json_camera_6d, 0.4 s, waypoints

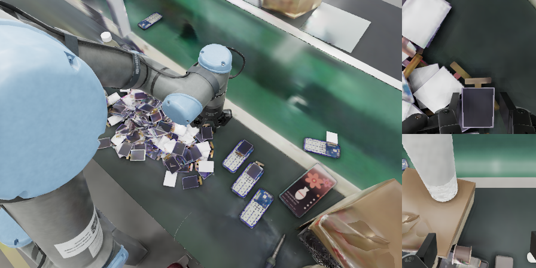R 442 228 237, 32 10 94, 77 55 -32, 88. L 21 -16 840, -4 50 87, 100 -5 8, 42. Camera 749, 0 -48 -88
{"right": {"position": [0.442, 0.228, 0.237], "rotation": [0.553, -0.827, -0.097, 0.770, 0.553, -0.319], "gripper": 0.088}, "left": {"position": [0.021, -0.016, 0.840], "rotation": [-0.084, -0.867, 0.491, 0.996, -0.053, 0.076], "gripper": 0.042}}

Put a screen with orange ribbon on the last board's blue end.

{"right": {"position": [0.442, 0.228, 0.237], "rotation": [0.553, -0.827, -0.097, 0.770, 0.553, -0.319], "gripper": 0.088}, "left": {"position": [0.019, -0.015, 0.842], "rotation": [-0.085, -0.868, 0.490, 0.996, -0.054, 0.077], "gripper": 0.002}}
